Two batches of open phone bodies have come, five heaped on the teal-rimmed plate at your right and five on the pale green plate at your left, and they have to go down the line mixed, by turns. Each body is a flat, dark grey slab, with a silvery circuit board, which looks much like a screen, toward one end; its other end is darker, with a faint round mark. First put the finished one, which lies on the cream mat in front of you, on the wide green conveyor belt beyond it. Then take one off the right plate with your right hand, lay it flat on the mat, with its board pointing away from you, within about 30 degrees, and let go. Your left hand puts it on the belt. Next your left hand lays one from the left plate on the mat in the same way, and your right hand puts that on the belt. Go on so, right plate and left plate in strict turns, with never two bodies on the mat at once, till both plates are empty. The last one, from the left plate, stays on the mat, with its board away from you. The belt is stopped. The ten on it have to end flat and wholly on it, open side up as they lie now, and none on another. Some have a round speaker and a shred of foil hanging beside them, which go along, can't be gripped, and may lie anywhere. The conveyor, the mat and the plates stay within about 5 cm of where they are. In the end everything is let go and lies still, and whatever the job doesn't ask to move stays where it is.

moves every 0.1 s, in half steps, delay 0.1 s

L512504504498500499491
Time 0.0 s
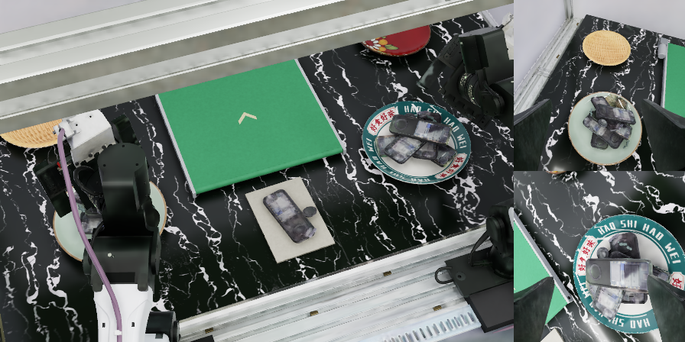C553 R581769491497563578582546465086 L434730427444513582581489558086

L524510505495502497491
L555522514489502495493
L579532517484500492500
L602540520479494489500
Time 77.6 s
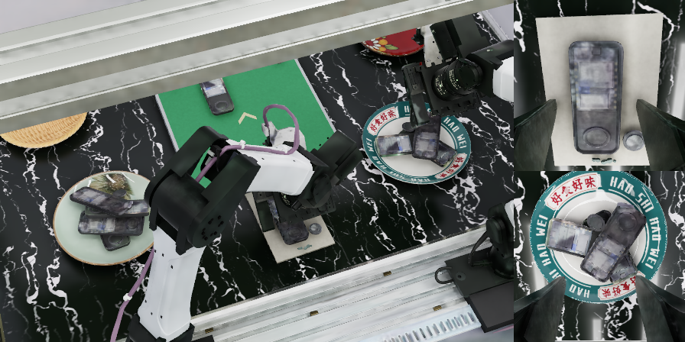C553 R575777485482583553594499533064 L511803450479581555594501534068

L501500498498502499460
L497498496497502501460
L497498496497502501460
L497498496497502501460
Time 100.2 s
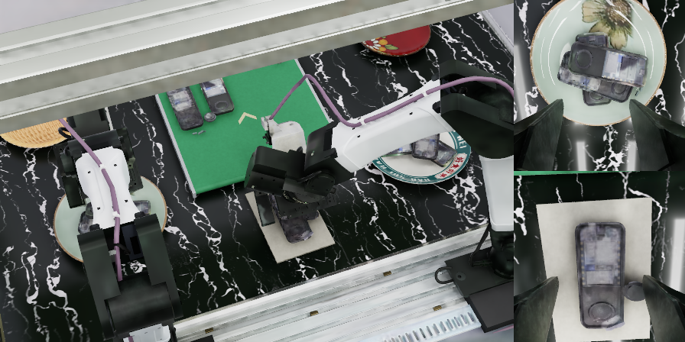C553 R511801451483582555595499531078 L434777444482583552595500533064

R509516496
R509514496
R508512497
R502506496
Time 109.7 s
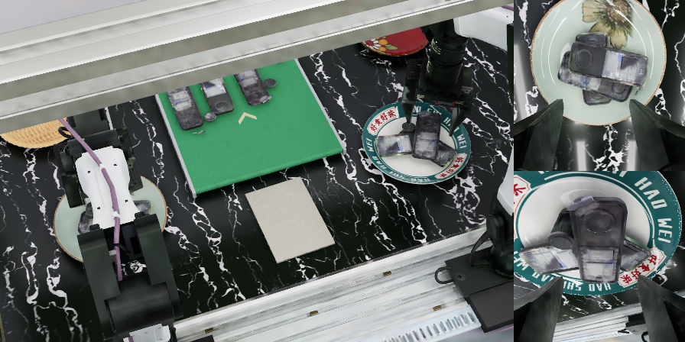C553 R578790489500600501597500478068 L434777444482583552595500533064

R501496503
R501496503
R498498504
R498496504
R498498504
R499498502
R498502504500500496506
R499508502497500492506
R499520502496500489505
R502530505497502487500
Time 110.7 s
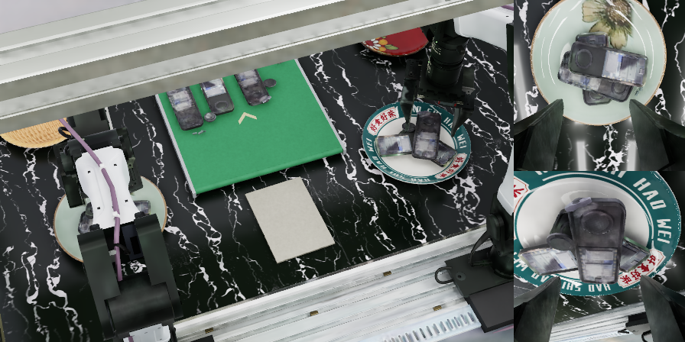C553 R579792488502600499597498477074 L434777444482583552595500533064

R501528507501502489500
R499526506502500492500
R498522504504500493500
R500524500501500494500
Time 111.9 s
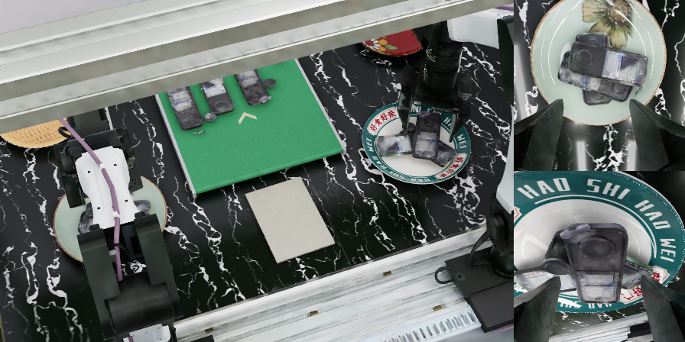C553 R579797490504600501597497476074 L434777444482583552595500533064

R500510491498500495500
R501506494
hold
hold
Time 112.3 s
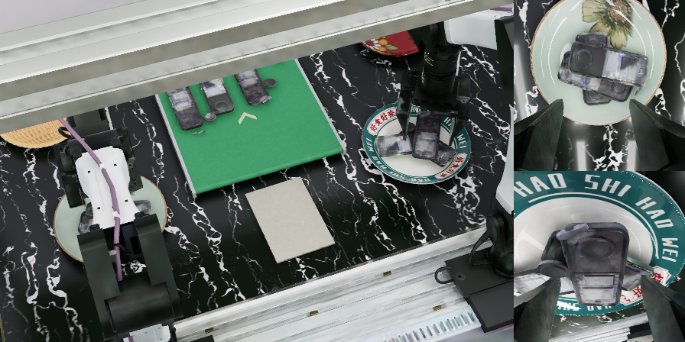C553 R579798489506600500597494476074 L434777444482583552595500533064

hold
hold
hold
hold
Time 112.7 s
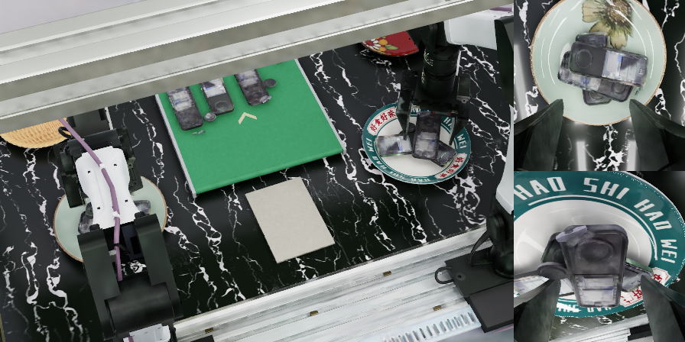C553 R579798489506600500597494476074 L434777444482583552595500533064

R500500500500498500460
R500498500500498500460
R500500500500498500460
R500498500500498500460
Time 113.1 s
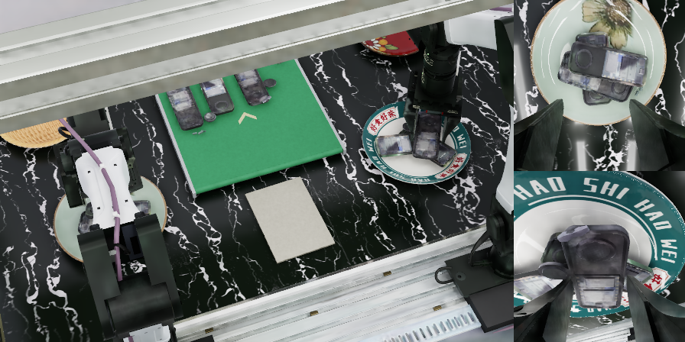C553 R579798489506600500597494476046 L434777444482583552595500533064

R500498500500498500460
R500498500500498500460
R500492500
R500484500
R496468498500496500490
R495450497500492500490
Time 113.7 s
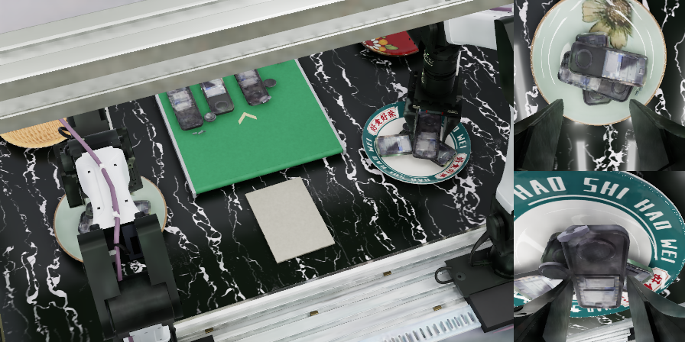C553 R579798489506600500597494476046 L434777444482583552595500533064

R478436491502468501490
R464428487503446504490
R445438472504412504490
R432448462502386505490
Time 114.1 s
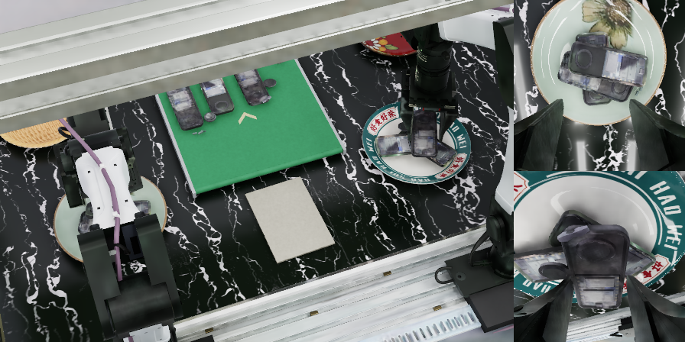C553 R573792485507600499600493503046 L434777444482583552595500533064

R421460456502368505490
R417466456501356507490
R413466459500352509490
R412466461499350511490
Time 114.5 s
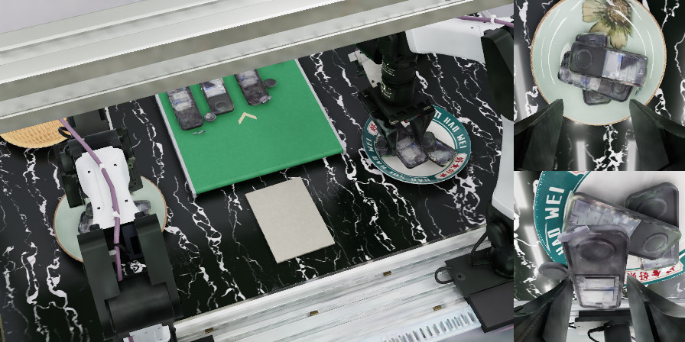C553 R560791476507600501575494566046 L434777444482583552595500533064

R410468462499350511490
R410472462497350510490
R414478462496350507490
R415484464495348506490
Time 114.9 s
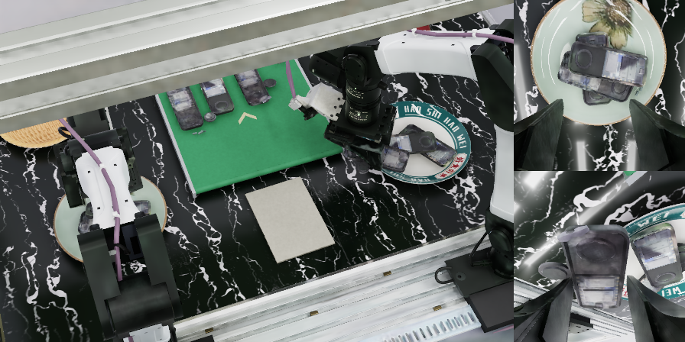C553 R547789469503600504512495599046 L434777444482583552595500533064

R420492464494348504490
R421500465492346503490
R421504465493346501490
R419506466492344503490
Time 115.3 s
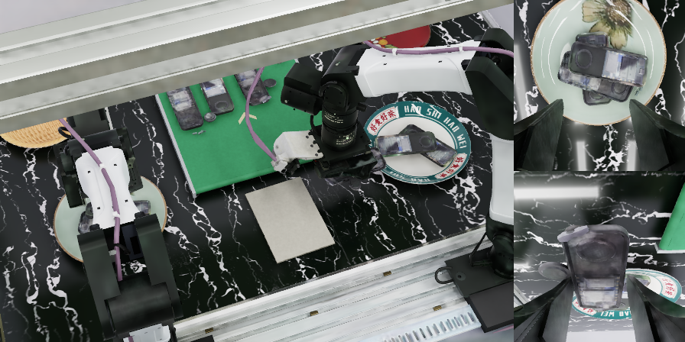C553 R539790463503600503450499587046 L434777444482583552595500533064

R414506466492348503490
R410506466493352505490
R404506463493366505490
R403506461493378505490
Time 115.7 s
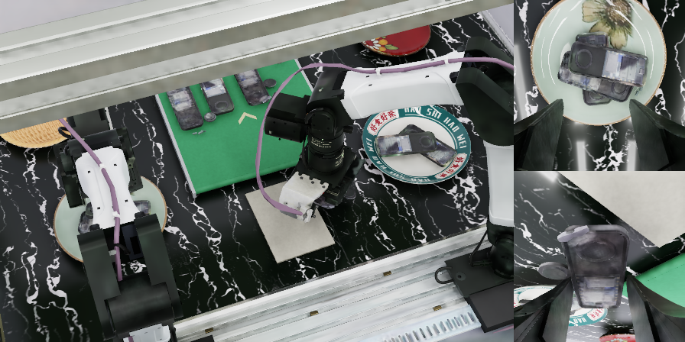C553 R528793456504600502404503527046 L434777444482583552595500533064

R403506458495400506490
R407508458495416506490
R422514463495436506490
R434520471495450506490
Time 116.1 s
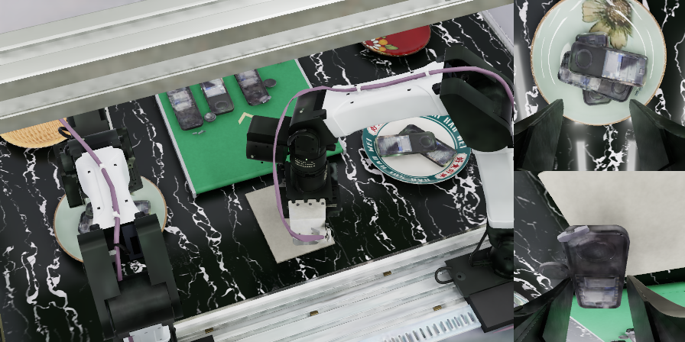C553 R517796451504600503401504488046 L434777444482583552595500533064

R453526481495468506490
R465528489495480506490
R474524494495488506490
R480524495495492506490
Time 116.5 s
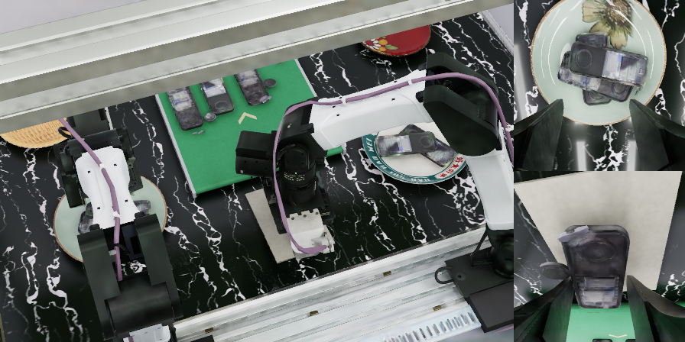C553 R513800450503600503402503478046 L434777444482583552595500533064

R488522492494496504490
R495522493495496502490
R497516492493498501490
R497512492494498499490
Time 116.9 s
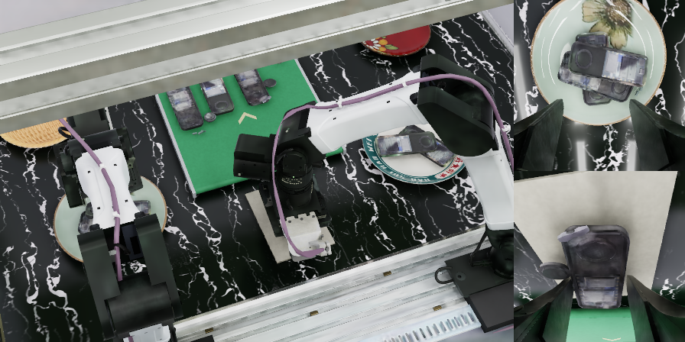C553 R512802450501600503403502477046 L434777444482583552595500533064

R497508492494498499490
R500508491494498499490
R497506492493498501490
R497504492493498501490
